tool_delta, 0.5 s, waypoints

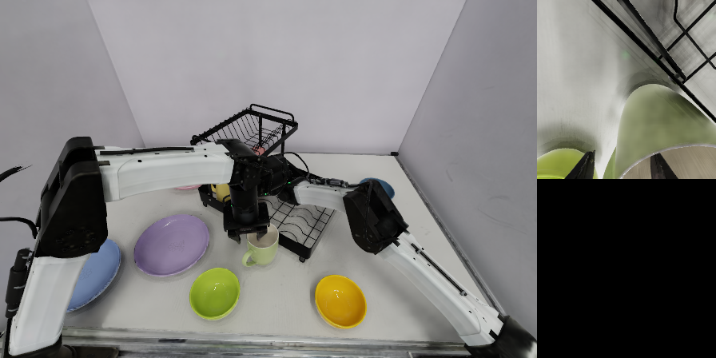R -122 539 541, -97 25 -2, 2 1 -100, 81. L -44 500 350, 1 100 1, 99 -2 14, 44. Camera 591, 1 66 76, 100 -1 0

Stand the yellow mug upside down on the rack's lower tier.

R511492496504505505514 L498497508502498499478
